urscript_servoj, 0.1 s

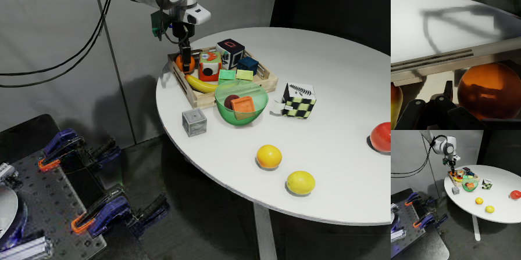R joints 34 57 -17 -83 22 138 42, 667 238 38, 0 0 -100, 55 84 0, 81. Camera 158 -384 511, 47 52 -71, 74 -67 1
servoj([0.5927, 0.9992, -0.3052, -1.4417, 0.3762, 2.4031, 0.7305])
rq_move(22)

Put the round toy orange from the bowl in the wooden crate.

servoj([0.6051, 0.8904, -0.3299, -1.5247, 0.3636, 2.3646, 0.7244])
rq_move(20)
